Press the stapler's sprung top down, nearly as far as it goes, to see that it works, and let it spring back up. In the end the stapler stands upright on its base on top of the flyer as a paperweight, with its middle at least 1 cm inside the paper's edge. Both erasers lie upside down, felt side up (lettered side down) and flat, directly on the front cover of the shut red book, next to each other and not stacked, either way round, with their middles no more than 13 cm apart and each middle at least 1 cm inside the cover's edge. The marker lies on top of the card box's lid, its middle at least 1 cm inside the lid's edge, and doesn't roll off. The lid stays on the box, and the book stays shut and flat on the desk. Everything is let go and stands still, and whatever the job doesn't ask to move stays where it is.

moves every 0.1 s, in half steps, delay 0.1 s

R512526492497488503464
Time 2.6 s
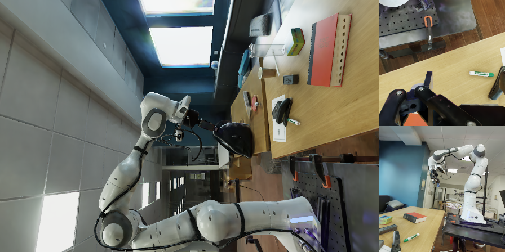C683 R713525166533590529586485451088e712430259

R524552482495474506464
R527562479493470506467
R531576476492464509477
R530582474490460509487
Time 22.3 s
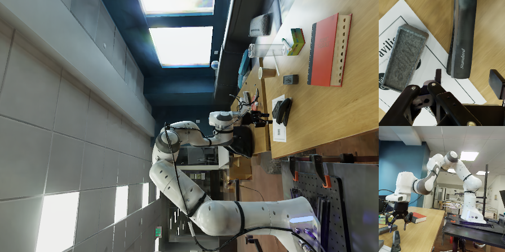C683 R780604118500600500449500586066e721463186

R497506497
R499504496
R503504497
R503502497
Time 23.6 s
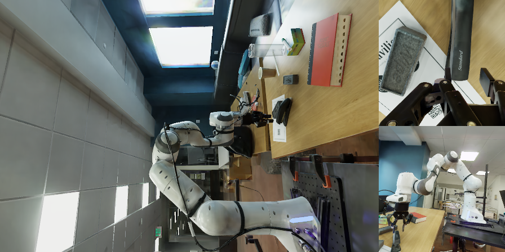C683 R779605119500600500450500587038e721463186

R509526495500500500466
R509526495500500500476
R509526495501500498485
R507520494501500498495
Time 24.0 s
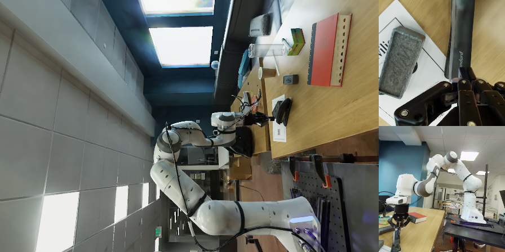C683 R779608119499600500450500586002e722465185

R504516493
R504512493
R504508493
R505508494
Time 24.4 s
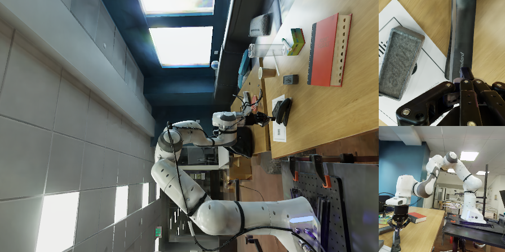C683 R779609119500600500450500587000e722466184

R505508494
R503506497
R504504499
hold
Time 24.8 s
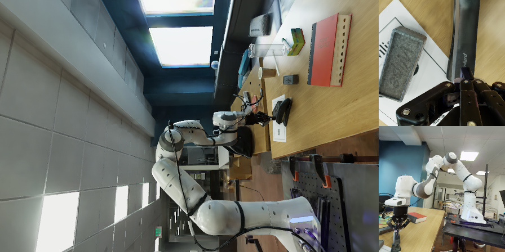C683 R780610118500600500450500587000e722467184

hold
hold
hold
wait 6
R499506502
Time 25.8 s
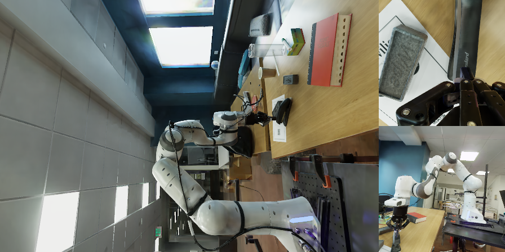C683 R780610118500600500450500586000e722467183

R499512502
R501520504
R501524504
R502522501
R502526501
R503532503
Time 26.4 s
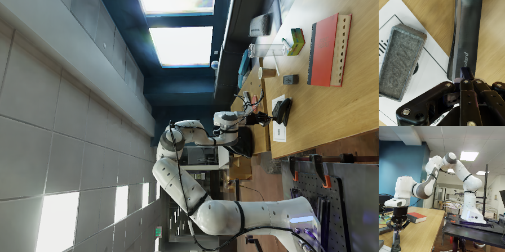C683 R780611119500600500449500586000e722468183

R503532503
R503534503
R503534503
R502530501
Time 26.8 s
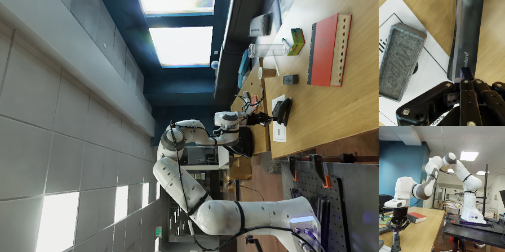C683 R781612119501600500449500586000e722468183

R501528502
R501526502
R501524502
R498522501
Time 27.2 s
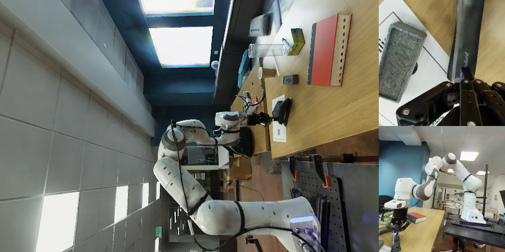C683 R781613119501600501449500586000e723469182

R498522501
R498520501
R498516501
R496510499
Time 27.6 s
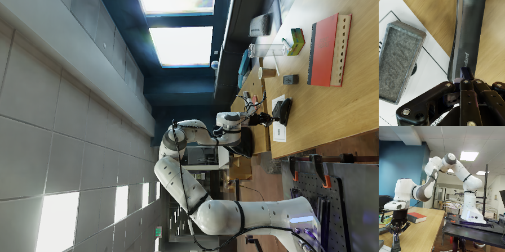C683 R781615119501600500449500586000e723470182

R496504499
R496504499
R496504499
R496504499
R496504499
R496504499
R496504499
R496504499
R496504499
R496504499
R491466497
R486430494
R479432492501502502540
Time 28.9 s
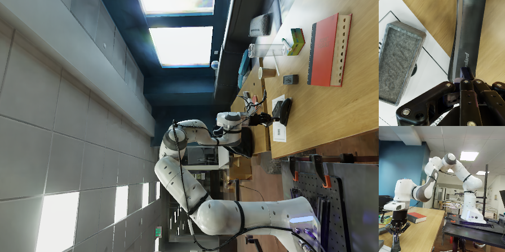C683 R782615119501600500449500586000e724470182

R470438490501502502540
R462454497503502503540
R455472503507500502540
R455478503507500502540
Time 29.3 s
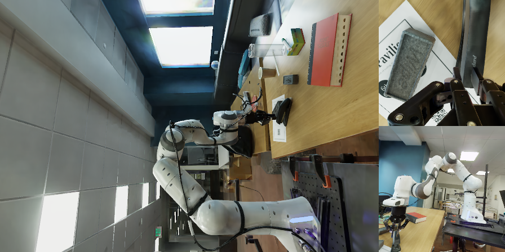C683 R780610115500600498450502587025e722468183

R459478502506498500536
R470502505504498501527
R479522508504498501518
R489536512504496501509
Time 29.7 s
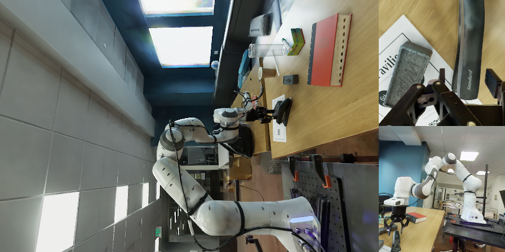C683 R775611114500600499451501587061e720469182

R496528507
R499522498
R502516491
R503510489
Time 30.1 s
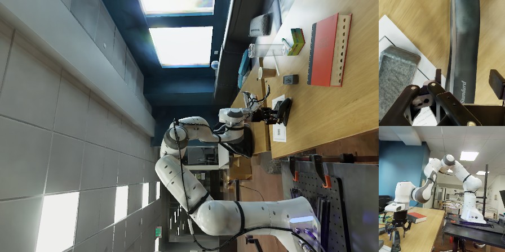C683 R774619117500600501451499587066e721472180

R503508489
R503504489
R503502489
R500500487
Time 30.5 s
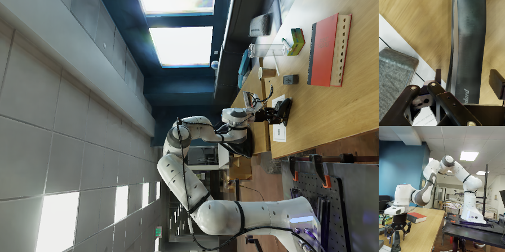C683 R774623117500600501451499587066e722475179

R500500487
R501496489
R503492489
R503486489
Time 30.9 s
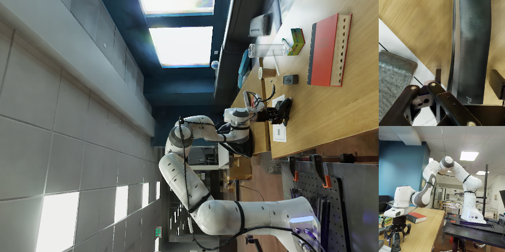C683 R774625117500600501450499587066e722477178

R503482489
R501480489
R501480489
R500480492
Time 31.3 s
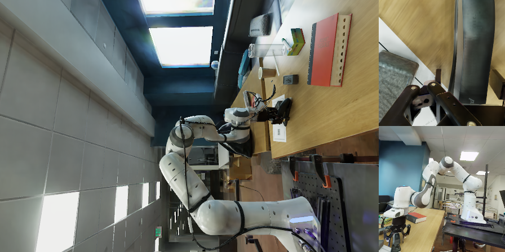C683 R774626116500600501450499587066e722478178

R499482496
R498484501
R499488504
R498492507
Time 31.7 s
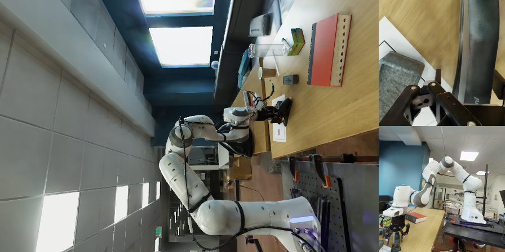C683 R774624114500600500450500587066e722477178

R497496509
R497498511
R497498509
R498498507
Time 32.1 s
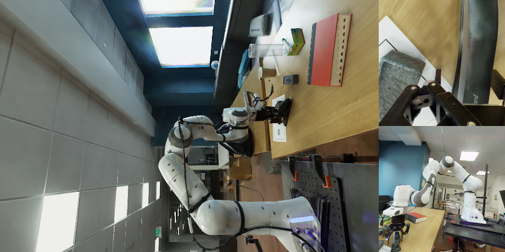C683 R774624115500600499450500586066e722477178

R499498502
hold
hold
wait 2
R498500501502502499460
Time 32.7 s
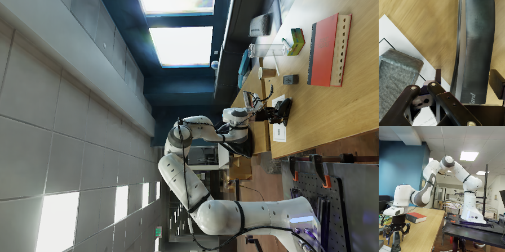C683 R774623115500600500449500586066e722476178

R498500501502502499460
R500500500502502499460
R500500500502502499460
R502500499500500500460
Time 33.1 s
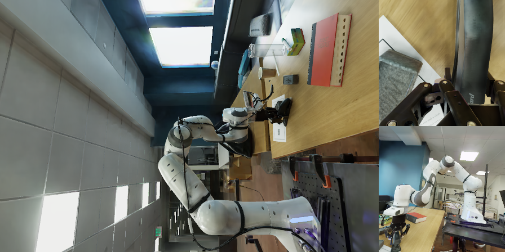C683 R774623115499600500450500586043e722476178

R502500499500500500460
R515458502500504500460
R528416504500508500460
R555416509500516500490
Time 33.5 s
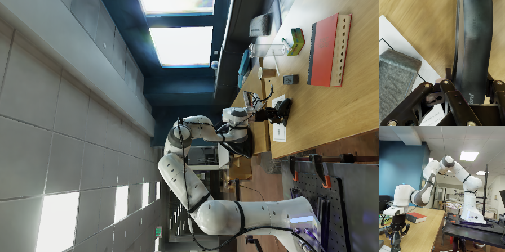C683 R775622115500600501450499587042e722475179

R571428514498522501490
R584454523499528502490
R565482523499524502490
R571498521499524502490
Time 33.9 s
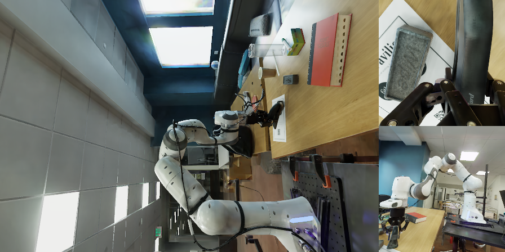C683 R785612117501600501458499591041e725470182

R575504513499528502490
R584504509497532503490
R571506500497526503490
R577514498497526503490
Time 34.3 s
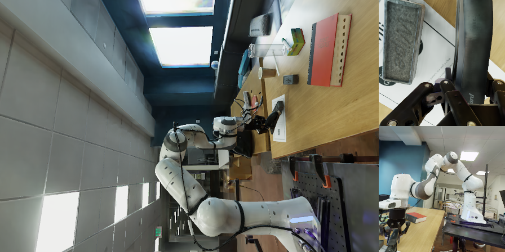C683 R796611122501600502468499595041e730470183

R580520497497528503490
R584524496497530503490
R575524492497526503490
R560538491497522503490
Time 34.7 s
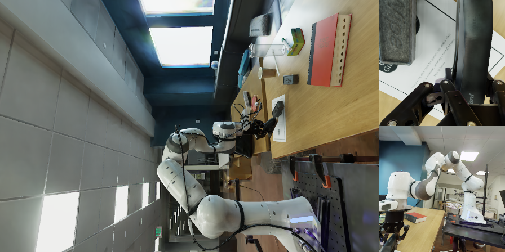C683 R807611125501600502479498598041e737472184

R544546485497518503490
R530552483497514503490
R524550482497512503490
R522546483497510503490
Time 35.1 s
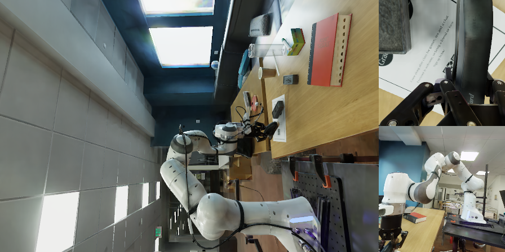C683 R813615126501600502486498599041e742476184

R522538483496510501490
R522534483494508502490
R522530483494508502490
R520528484494508502490
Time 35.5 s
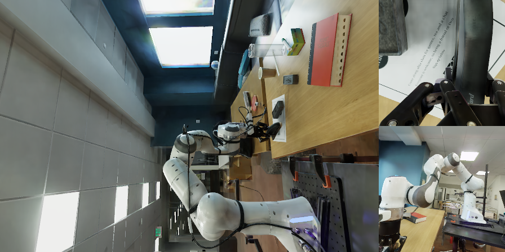C683 R814619126500600503488497599041e743480183

R518526484494508502490
R514528483494506502490
R512524484494506502490
R509520483494504502490
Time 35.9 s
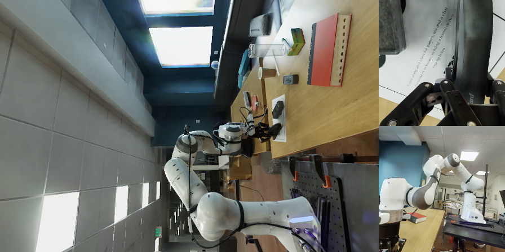C683 R815621126500600503489497599041e745482183

R509518483494504502490
R509514483494504502490
R510514485494504502490
R510514485494504502490
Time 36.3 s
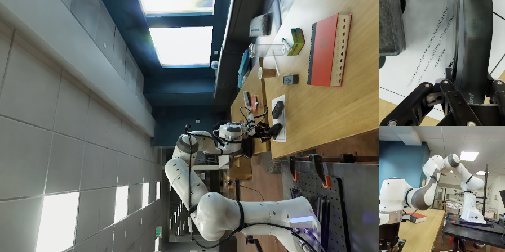C683 R815621126500600503489497599041e745482183

R509514489496504501490
R508512491
R505508494
R503502495
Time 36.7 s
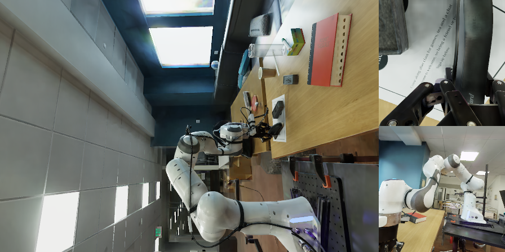C683 R816623125499600501491499600041e747484183

hold
hold
hold
hold
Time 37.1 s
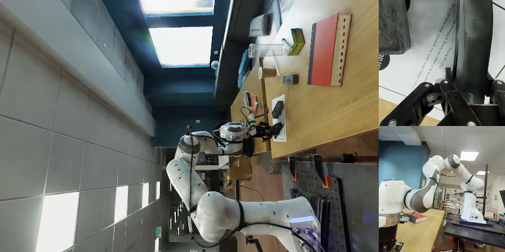C683 R817623124499600501491499600041e747485183

hold
R499500502499500498515
R499500502499500498515
R499500502499500498515
R497500505500500500510
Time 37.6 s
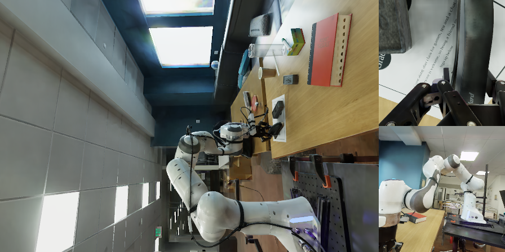C683 R817623123500600500491500600051e747484183

R493456504
R490410503501500498500
R473380487502498485500
R451364475505496474500
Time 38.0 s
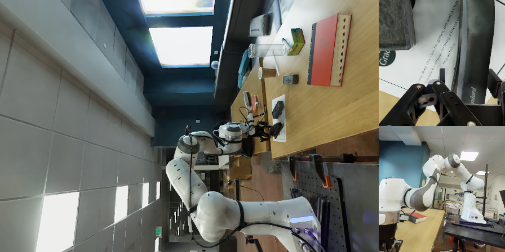C683 R818619122502600499492501600057e745482183

R425390464506494463525
R408426456507494454525
R426462476504494465522
R437486479506492463512
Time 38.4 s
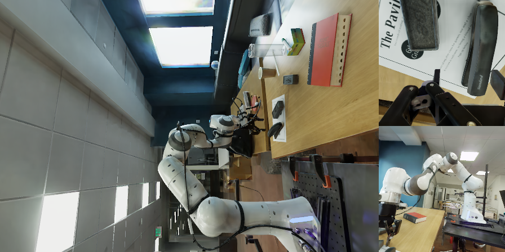C683 R809604113519598501493500600074e730474182

R451494477504492457500
R480494487504492465500
R471496471503492460500
R463498461503492455500
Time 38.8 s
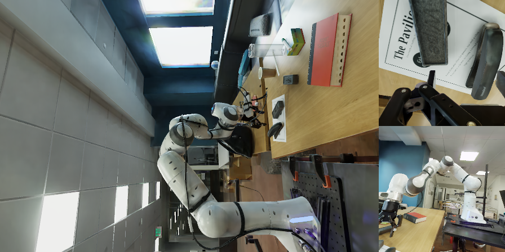C683 R799604109535593503493499600081e714476178

R478494469501492462500
R469496459502494458500
R472496454502494458500
R481494456501494460500
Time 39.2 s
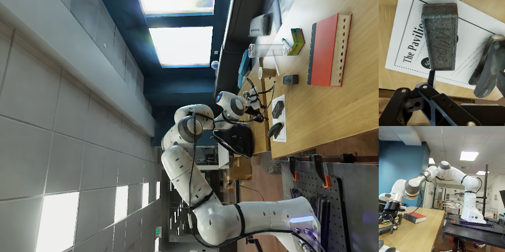C683 R792605104551586505492499600081e699483176

R487506462502494466500
R494514473502492472500
R503516480502492479500
R508512483501492483500
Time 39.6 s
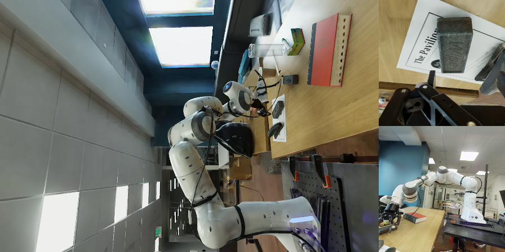C683 R787608099562578505492500600081e689493175

R509506487502492485500
R505502488502492485500
R501498489502492487500
R499500488500492487500
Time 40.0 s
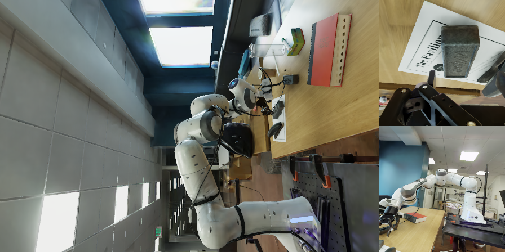C683 R787611097566575506492499600081e688499174

R497500488500492487500
R500496492501492489500
R503490495501492489500
R505486496500492492500
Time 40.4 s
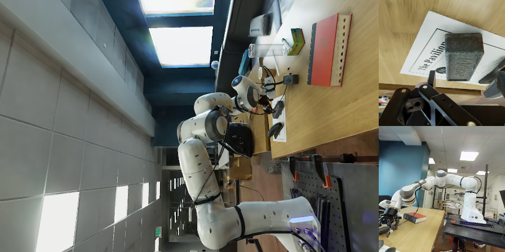C683 R786614096568573506492499600081e686503174

R506484498500492494500
R506484500500492494500
R504484501500492494500
R504486499501494496500
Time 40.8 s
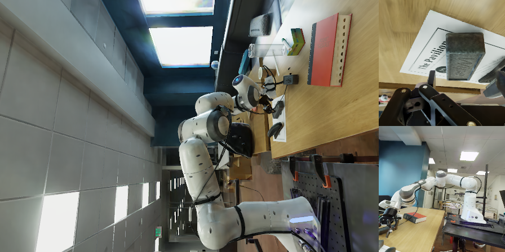C683 R786613096569572507490499600081e686504174

R500492500
hold
hold
hold
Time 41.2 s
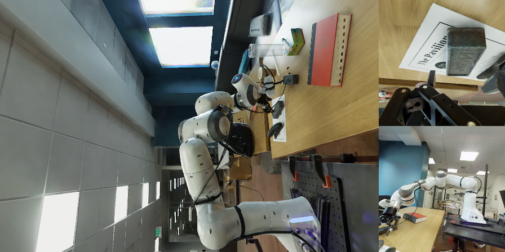C683 R786611096570571509488499599081e686504174

hold
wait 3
R506516498
R510530499
R513540500
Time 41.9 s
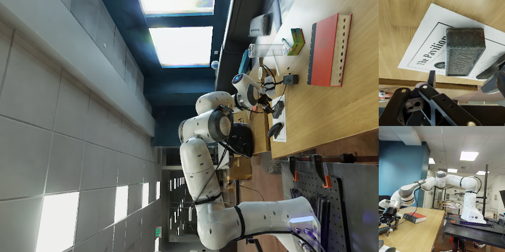C683 R787612096570570509488499599081e686505174

R514546498
R513546496
R510542493
R508538491495500506500
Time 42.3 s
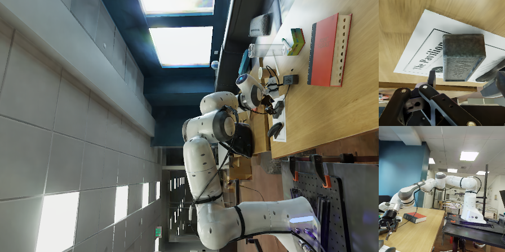C683 R789616097572569510488498599081e686509173

R505534490495502506500
R505534490495502506500
R503534491495502506500
R503530489493502506500
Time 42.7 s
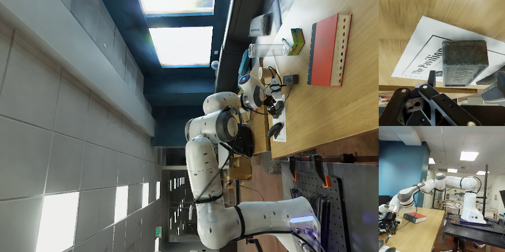C683 R790619098572568510488498599081e687511173

R501526489494502508500
R500520487494502508500
R499518488494502508500
R499516488494502508500
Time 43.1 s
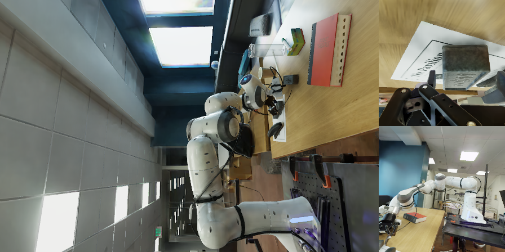C683 R790620098572568510488498599081e688512173

R497516490496502507500
R498514492495500506500
R499510496
R497504497
